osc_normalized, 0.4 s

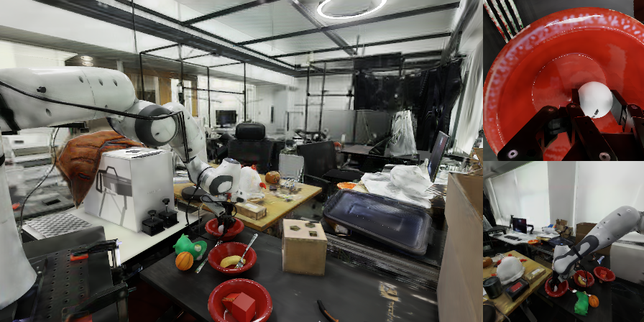R 670 294 26, -2 21 -98, -9 97 21, 39. Camera 164 -563 564, 57 80 -21, 82 -58 1

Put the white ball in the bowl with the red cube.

[-0.167, -0.078, 0.335, -0.015, -0.003, 0.000, 0.12]
